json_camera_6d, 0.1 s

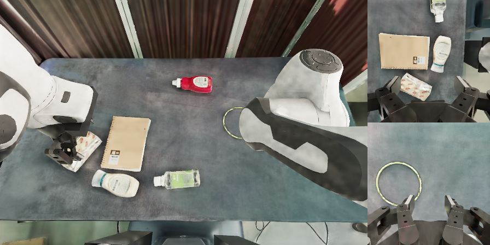R 243 26 639, 2 41 91, -2 91 -41, 49. L -244 41 483, 1 45 89, -4 89 -45, 85. Camera 749, 0 -43 -90
{"right": {"position": [0.243, 0.026, 0.639], "rotation": [1.000, 0.013, -0.027, -0.023, 0.911, -0.411], "gripper": 0.049}, "left": {"position": [-0.244, 0.041, 0.483], "rotation": [0.999, 0.030, -0.030, -0.040, 0.894, -0.447], "gripper": 0.085}}

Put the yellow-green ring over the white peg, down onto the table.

{"right": {"position": [0.235, 0.030, 0.695], "rotation": [0.999, 0.032, -0.027, -0.040, 0.904, -0.427], "gripper": 0.040}, "left": {"position": [-0.244, 0.041, 0.483], "rotation": [0.999, 0.030, -0.030, -0.040, 0.894, -0.447], "gripper": 0.085}}
